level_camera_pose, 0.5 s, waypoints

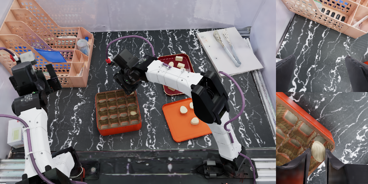R -66 840 544, -37 87 33, 67 0 74, 26. L -388 716 487, -33 54 77, 92 0 40, 91. Camera 929, -2 85 53, 100 3 0
R484710386463587533567500574026 L403679372467554577592500540091

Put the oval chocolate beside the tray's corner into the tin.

R484716386466589530567500574041 L403679372466554577592500540092
